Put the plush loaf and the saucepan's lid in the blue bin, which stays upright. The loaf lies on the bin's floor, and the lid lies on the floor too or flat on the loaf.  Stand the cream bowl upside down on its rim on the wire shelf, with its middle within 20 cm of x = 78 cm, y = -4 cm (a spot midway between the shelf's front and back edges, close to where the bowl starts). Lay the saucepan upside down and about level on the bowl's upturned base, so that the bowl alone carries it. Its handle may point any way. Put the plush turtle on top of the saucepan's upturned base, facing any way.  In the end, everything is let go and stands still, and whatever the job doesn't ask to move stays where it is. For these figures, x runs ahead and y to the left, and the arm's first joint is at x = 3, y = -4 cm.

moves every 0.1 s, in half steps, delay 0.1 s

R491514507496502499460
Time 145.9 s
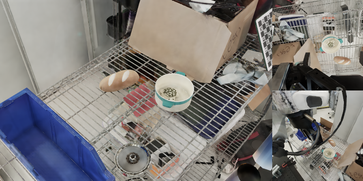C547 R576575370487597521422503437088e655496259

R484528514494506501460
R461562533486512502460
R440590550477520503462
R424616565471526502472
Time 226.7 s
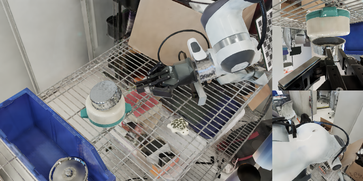C547 R500657398406531487514498401017e612545350

R493560505505496491490
R493552505505496491490
R491546503503496492490
R493540503503496492490
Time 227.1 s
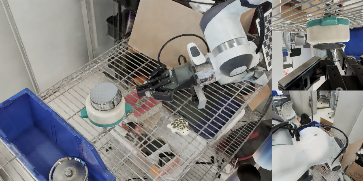C547 R501661398406532486514498401017e611548350

R493536503503496492490
R493534503503496492490
R493534503503496492490
R493534503503496492522
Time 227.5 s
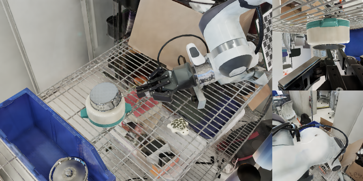C547 R501662398407533486514499401017e611549350

R493530503501498494522
R496522501501500496522
R496510501498500500515
R497498504498500500506
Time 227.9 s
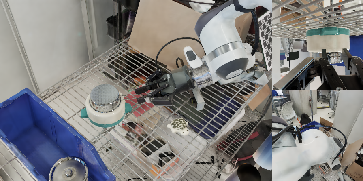C547 R500666398408536485516500401036e609551351

R499492504
R502488502
R502490500
R503492496
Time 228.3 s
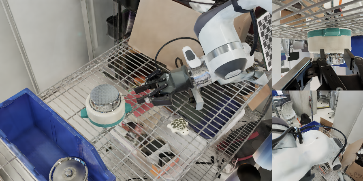C547 R499666399408536485516500401039e609552351

R503494494
R503494494
R503494494
R503494494
R503494494
R503494494
R503496494
R503498496
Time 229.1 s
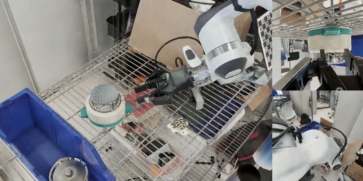C547 R500666399408536485516500401039e609552351

hold
hold
hold
hold
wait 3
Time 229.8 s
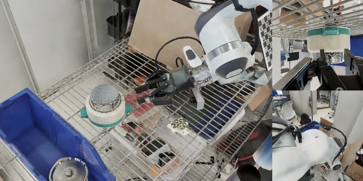C547 R500666399408536485516500401039e609551351

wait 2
R506488501
R514476502
R533460499493502495500
R547446495484502487500
R560452479464506470500
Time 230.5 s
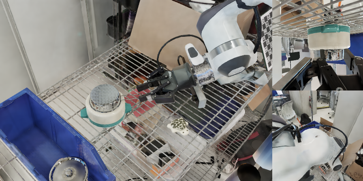C547 R502663399408536485515497401039e611548350

R566462465448510456500
R567480455440518439540
R566494449440522426540
R562502449450530418539
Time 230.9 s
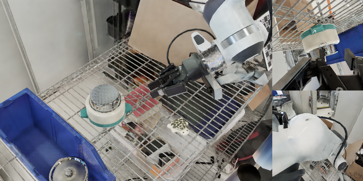C547 R511658396416549477507469405047e611538346

R558504452458536413530
R555504456473544413522
R555502460480546414513
R554502462492550418500
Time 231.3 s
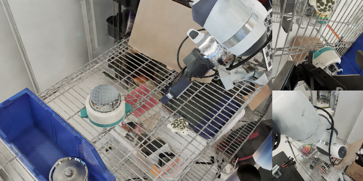C547 R519660388439575474474451417079e604527335

R556502466502552419500
R555502468511552425500
R553502469519550428500
R544514476522546436500
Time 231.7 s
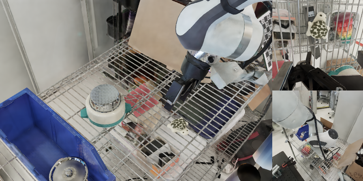C547 R528660383471594484437469429082e595520321

R535526483524540447500
R521536495522530463500
R513542506518520476500
R506536517512510486500
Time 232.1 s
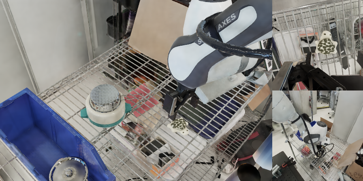C547 R533662377496600495420493441082e587518309

R503526523509504493500
R497516522509502497500
R491510521506500499500
R487506516506500499500
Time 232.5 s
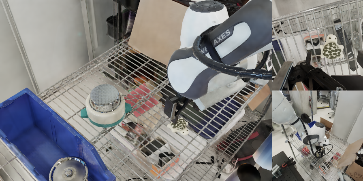C547 R535665378500600497417498444082e584520308

R485508516506498499500
R486508514
R489508508
R495508507
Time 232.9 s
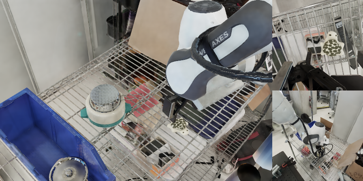C547 R534666379500600499417499444082e583521308

R499504504
hold
hold
R500496498
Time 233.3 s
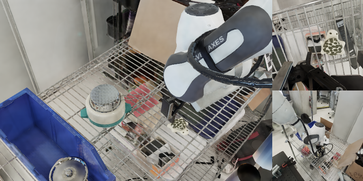C547 R533667380500600500418501443082e582522308

R500496498
R501496496
R501496496
R501496496
R501496496
R501496496
R501496496
R501498496
R501498496
R501498496
R501498496
R501498496
R503498496
R503500496
R503500496
R503500496
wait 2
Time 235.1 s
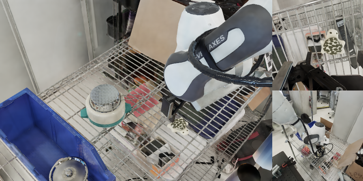C547 R533666380500600500418500443082e582522308

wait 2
R498510498
R496520497
R496540497500498500500
R494560501500496500500
R495572507
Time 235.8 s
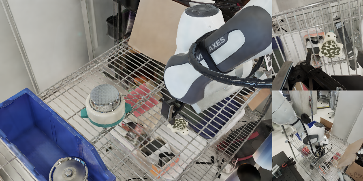C547 R533668378500600499418500443082e582522308

R496576516
R493568521
R489556523
R486542524
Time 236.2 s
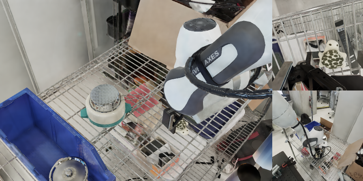C547 R535675376502600498418501443082e580526311

R485532522
R485524522
R485520520
R487520520
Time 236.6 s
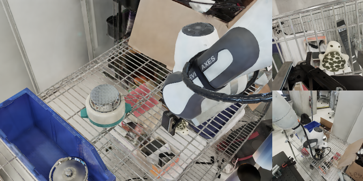C547 R534678377502600499418501442082e579528312

R487520520
R489520517501500504460
R492516511502500502460
R495510505500500502460
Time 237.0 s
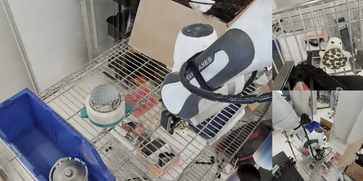C547 R533679379501600500419500442074e579529312

R496502501500500502460
R496496499500500502460
R500494498500500500460
R502494498500500500460
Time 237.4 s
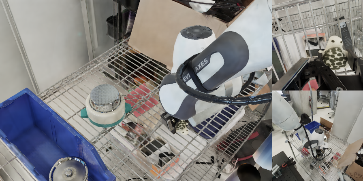C547 R532681379500600500419500442047e578531313

R503494496500500500460
R503494496500500500460
R503494496
R503494496
R503494496
R503494496
R503496496
R505496497
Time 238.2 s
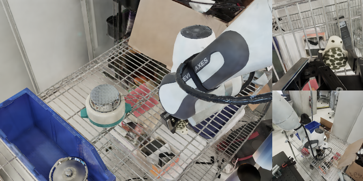C547 R532680380500600500419500442047e578531313

R505498497
R505500497
hold
hold
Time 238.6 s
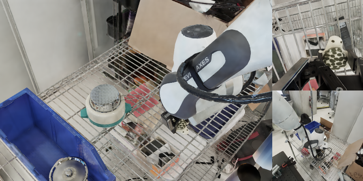C547 R533680379500600500419500442047e578530313

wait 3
R500486500
R500472500
R487438504
R479410507
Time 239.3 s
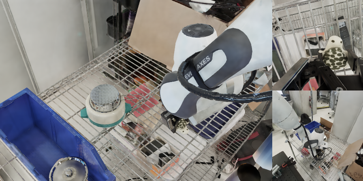C547 R532679379499600500419499442047e579529312

R452388513
R431376518501502496490
R399392527
R377416536503504496490
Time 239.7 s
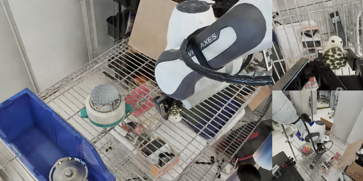C547 R523663381496600501420498440047e581524309

R362446546503504496490
R352472555505504495490
R345482562505504493490
R339484563505504493490
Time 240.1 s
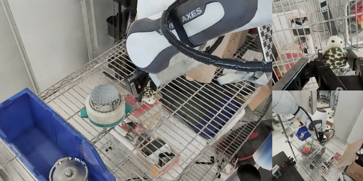C547 R503649385493600502420495440047e579526309

R350492559505504493490
R364498557505504493490
R404516548505504493490
R437532541503504492490
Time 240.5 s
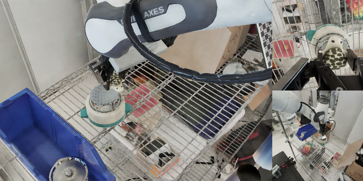C547 R482644390492600503420496440047e573538312

R467536530503504492490
R483532522503504492490
R492522513501504492490
R495516507501504494490
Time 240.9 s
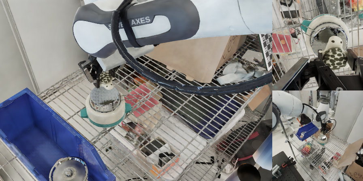C547 R477646394492600504420496440047e570548315

R497512506501504494490
R499512504501504494490
R497512506501504494490
R493504505
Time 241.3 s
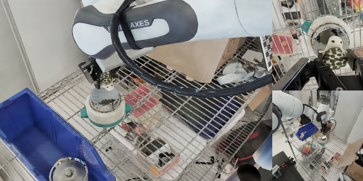C547 R477648394495600504419498441047e570550316

R489498504
R490492502
R494492501
R498494500
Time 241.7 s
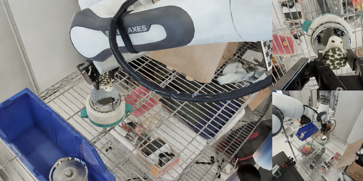C547 R476648395496600505419499442047e569552317

hold
hold
hold
hold
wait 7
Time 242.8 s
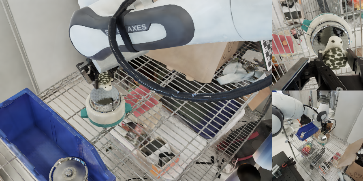C547 R476648395496600505419499442047e569553317

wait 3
R500502500
R500508498
R498520498
R498532498
R496538499
R493542503
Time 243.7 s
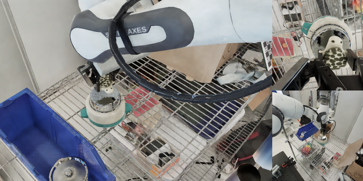C547 R477650394497600503418499442047e569553317

R491536507
R491530509
R490520511
R488514510
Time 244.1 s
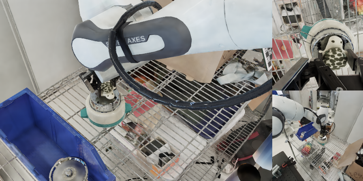C547 R478655393497600503419500442047e569555317

R488508510
R488506510
R488506510
R488506510
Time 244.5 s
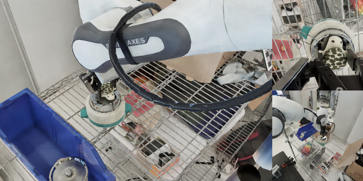C547 R477656393497600503419500442047e568555317

R491506509503500505531
R493504507502500502531
R495502505500500502531
R495500503500500502524
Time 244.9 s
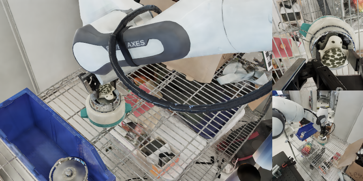C547 R477657394496600505419499442058e568556317

R496498501500500502515
R498500500500500500506
hold
hold
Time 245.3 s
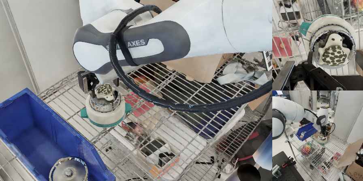C547 R476656395495600505419499442077e568556317

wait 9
R500488498
R502478498
R505454495
R509432493
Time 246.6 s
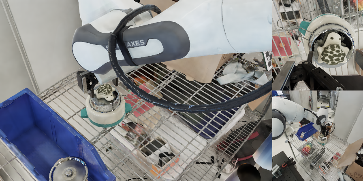C547 R475656395495600505419499442077e568556317

R521406483
R532386474
R548380463
R562382453
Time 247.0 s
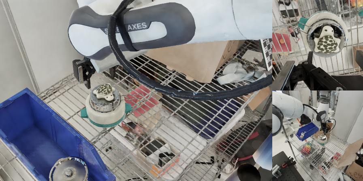C547 R474644394493600505419497442077e570550316

R566406451499500494500
R565430455499500494500
R558462466499500494500
R548484477499500494500
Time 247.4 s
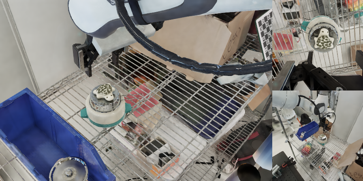C547 R478630390492600505419497442077e573537312

R539496486501500494500
R532500491501500494500
R527498494
R525494494
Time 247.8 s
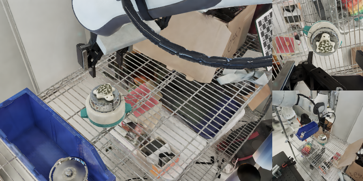C547 R480630388494600504418497442077e574534310

R521494493
R517496494
R511500496
R504504501
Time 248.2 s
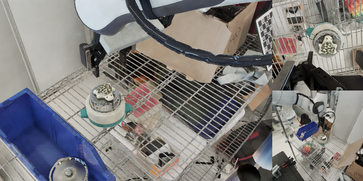C547 R483628387495600504419499442077e575532309

R500506502
R495506503
R495504503
R495502503
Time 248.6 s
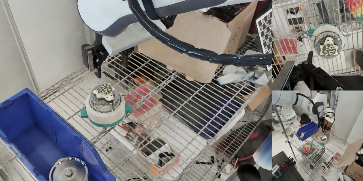C547 R484629387496600504419499442077e576531309

R495500503
R495500503
R495500503
R495500503
R495500503
R495500503
R495500503
R495502503
R498502502
R498504502
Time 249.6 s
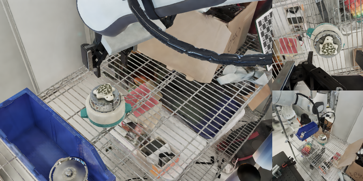C547 R483628387495600505419499442077e576531309

R500504502
hold
hold
hold
hold
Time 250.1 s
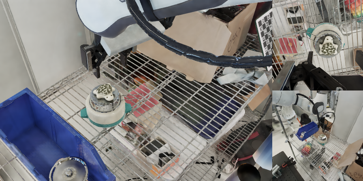C547 R483629387495600505418499442077e575531309

hold
hold
hold
hold
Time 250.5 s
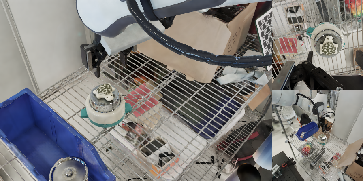C547 R483629387495600505418499442077e575532309

hold
hold
hold
hold
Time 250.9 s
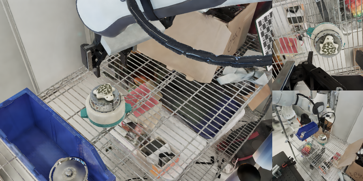C547 R483629388495600505418499442077e575532309

hold
hold
hold
hold
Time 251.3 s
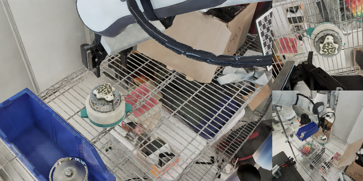C547 R483629387495600505418499442077e575532309

done
